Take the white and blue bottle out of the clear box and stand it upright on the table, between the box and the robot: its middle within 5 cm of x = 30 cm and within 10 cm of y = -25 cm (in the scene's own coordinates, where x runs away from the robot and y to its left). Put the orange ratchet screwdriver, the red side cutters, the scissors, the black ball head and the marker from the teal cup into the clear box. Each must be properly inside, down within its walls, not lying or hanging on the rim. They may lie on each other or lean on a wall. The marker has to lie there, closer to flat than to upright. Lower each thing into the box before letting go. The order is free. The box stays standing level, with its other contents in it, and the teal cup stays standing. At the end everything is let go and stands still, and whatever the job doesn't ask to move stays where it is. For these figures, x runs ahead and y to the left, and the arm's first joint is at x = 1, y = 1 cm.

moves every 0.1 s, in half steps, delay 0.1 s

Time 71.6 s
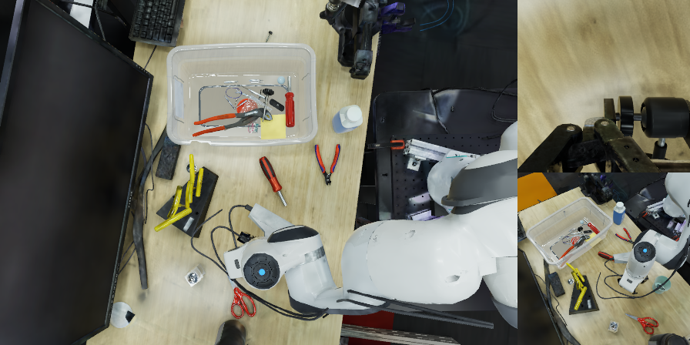C587 R499743208499600499585500448050e581599233

R518394510
R519434511
R518464510
R515480510
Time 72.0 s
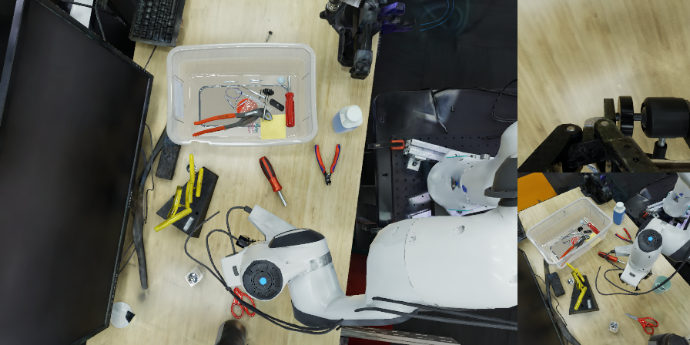C587 R500732208499600499585500448050e587593235

R513484509
R510482507
R508482506
R505482503
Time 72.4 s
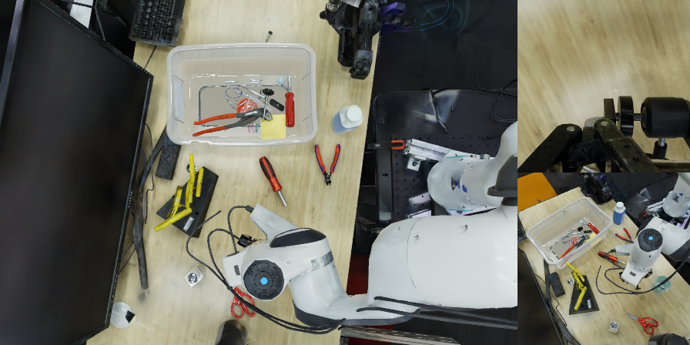C587 R501732209500600500585500448050e588592236

R503488502
R503494502
hold
hold
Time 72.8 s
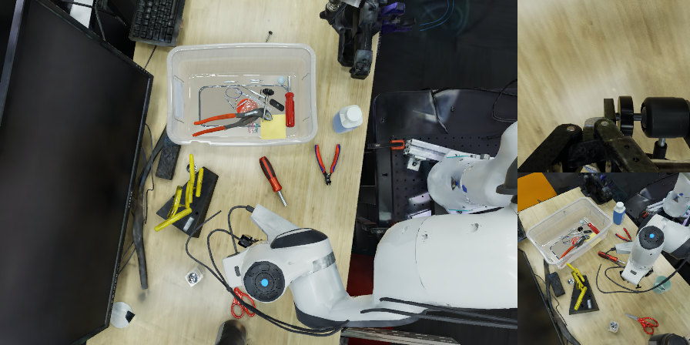C587 R502730209500600500586500448050e589591236

R497504501
R496502499
R496502499
R496502499
R496502499
R496502499
R496502499
R496502499
R494496513
R493488524500496500490
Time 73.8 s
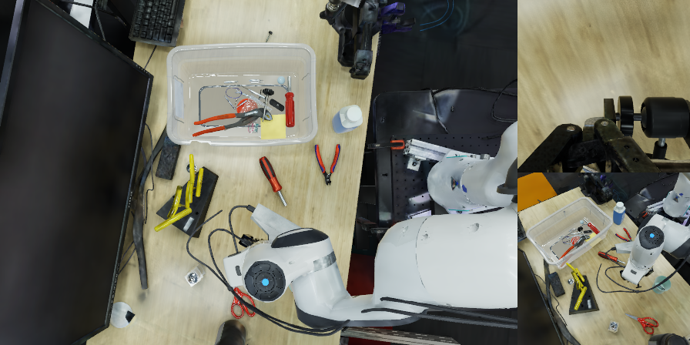C587 R502730209500600500585500448050e589591237

R490470556500490500490
R487450583500484500490
R489428616498478499490
R490412636498474499490
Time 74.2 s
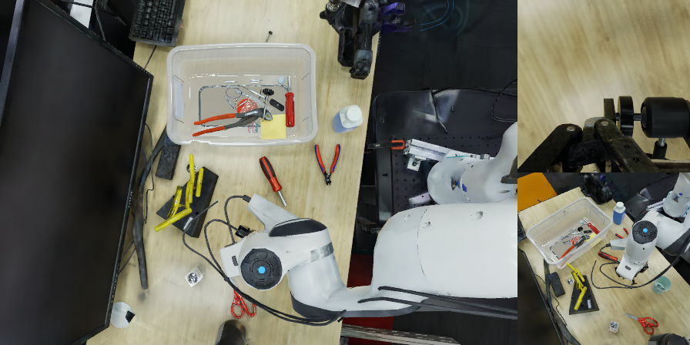C587 R500727217500600501587500450050e590590239

R493406645498472499490
R497406643498470499490
R498416641498470499490
R496426640497468498490
